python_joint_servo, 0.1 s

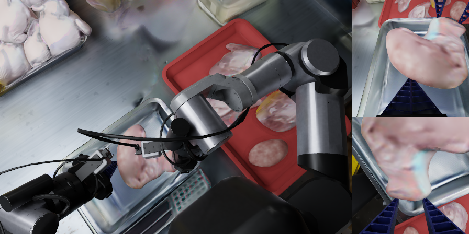R joints -87 -63 56 -129 -97 87 -63, 281 -90 193, 8 20 -98, 88 -48 -3, 45. L joints -38 45 -9 -116 85 85 128, 366 55 190, 11 -74 -66, -99 -7 -9, 0. Camera 141 23 1026, 26 -20 -94, -61 -79 0
right.servo_j([-1.521, -1.105, 0.980, -2.253, -1.686, 1.514, -1.102])
right.gripper.move(0.045)
left.servo_j([-0.655, 0.777, -0.152, -2.019, 1.486, 1.481, 2.228])
left.gripper.move(0.000)

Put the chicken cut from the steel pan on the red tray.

right.servo_j([-1.498, -1.153, 0.954, -2.277, -1.695, 1.489, -1.136])
right.gripper.move(0.044)
left.servo_j([-0.666, 0.750, -0.177, -2.056, 1.467, 1.470, 2.181])
